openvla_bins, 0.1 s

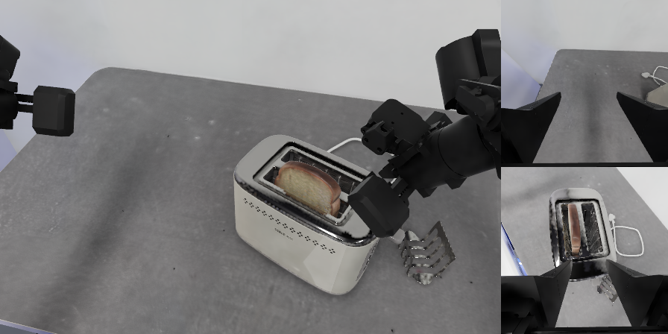R 173 25 520, -32 29 90, 70 -57 43, 53. L -316 -87 563, 12 -11 99, 99 12 -10, 86. Camera 630, 0 -69 -72

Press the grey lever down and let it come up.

132 129 128 131 129 130 250 128 128 128 128 128 128 255
